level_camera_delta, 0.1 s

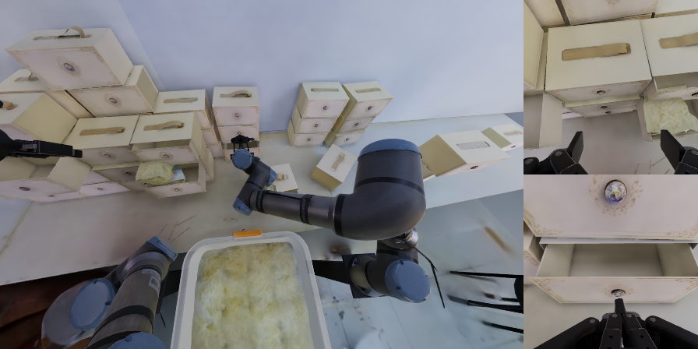R -84 687 517, -9 77 64, 99 0 14, 0. L -538 350 250, -5 88 47, 100 2 6, 88. Camera 785, 4 87 49, 100 -4 0

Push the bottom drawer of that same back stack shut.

R497502519500500500501
